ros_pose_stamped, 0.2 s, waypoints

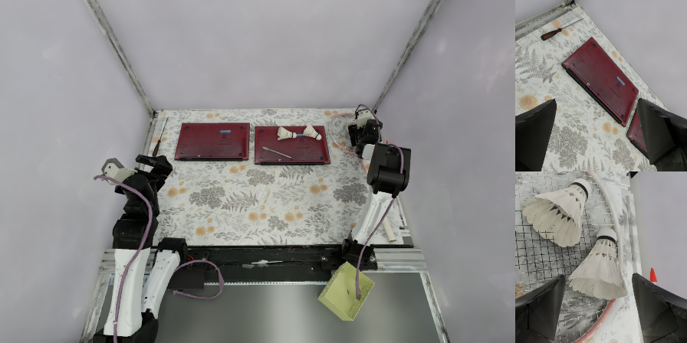R 544 -467 56, 85 -26 -45, -6 -91 41, 70. L 220 344 314, 90 38 -22, 43 -66 61, 87. Camera -185 6 982, 50 2 -86, 0 -100 -2
right_pose: {position: {x: 0.5441, y: -0.4671, z: 0.0560}, orientation: {x: 0.849, y: 0.079, z: 0.484, w: 0.195}}
right_gripper: {position: 0.0701}
left_pose: {position: {x: 0.2197, y: 0.3443, z: 0.3139}, orientation: {x: 0.671, y: 0.401, z: 0.617, w: 0.088}}
left_gripper: {position: 0.0870}

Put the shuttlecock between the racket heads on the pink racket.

right_pose: {position: {x: 0.5441, y: -0.4670, z: 0.0558}, orientation: {x: 0.849, y: 0.077, z: 0.485, w: 0.194}}
right_gripper: {position: 0.0718}
left_pose: {position: {x: 0.2197, y: 0.3443, z: 0.3141}, orientation: {x: 0.671, y: 0.401, z: 0.618, w: 0.088}}
